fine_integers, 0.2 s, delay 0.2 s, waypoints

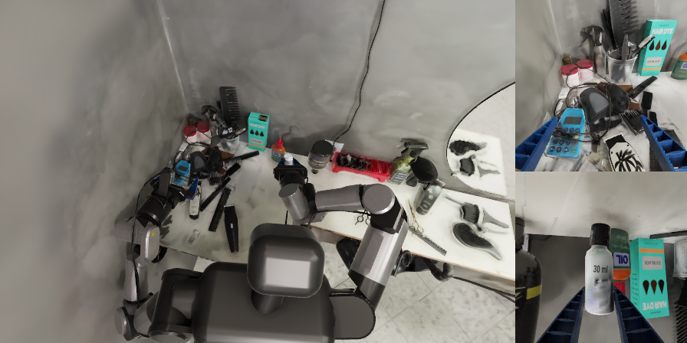R 552 -69 108, 89 5 -45, -6 100 -2, 34. L 441 318 117, 93 -25 -27, -25 -97 0, 101. Camera -107 27 1081, 52 2 -85, 7 -100 2
55171,-6892,10840,-702,20398,204,3383,44110,31845,11652,23614,-3024,17971,10100

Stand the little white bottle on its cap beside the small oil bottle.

56269,-8090,9083,-1299,19943,217,0,44110,31845,11652,23614,-3024,17971,10100
